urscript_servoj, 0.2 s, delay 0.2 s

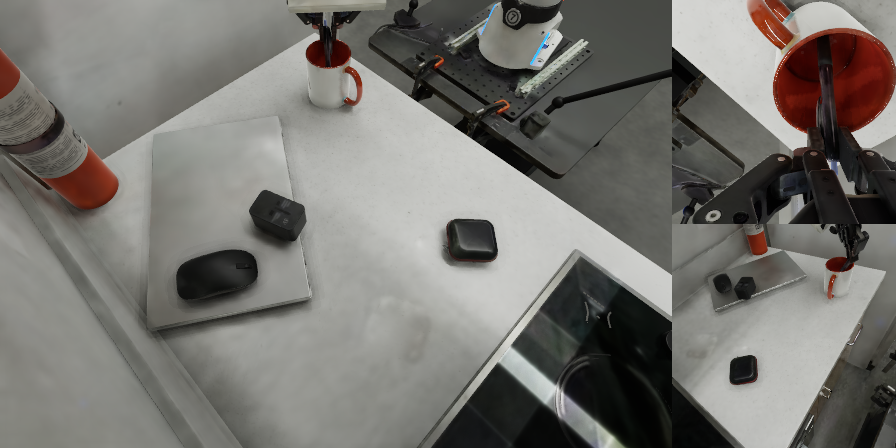R joints -20 1 8 -131 -17 124 127, 461 -154 113, -16 -21 -96, 78 -63 0, 14. Camera 861 312 530, -32 -35 -88, -74 67 0
servoj([-0.3545, 0.0199, 0.1357, -2.2918, -0.3011, 2.1600, 2.2178])
rq_move(211)

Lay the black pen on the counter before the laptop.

servoj([-0.3706, -0.0810, 0.1213, -2.2571, -0.2677, 2.0359, 2.1351])
rq_move(255)
